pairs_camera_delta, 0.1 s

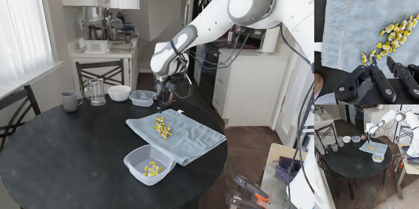R 23 27 1067, -2 92 40, -55 32 -77, 30. Camera 550, 2 -91 -41

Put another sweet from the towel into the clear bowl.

position x=-9 y=-4 z=+50 rotation rx=+0.8 ry=-1.2 rz=-1.0 grip=-1
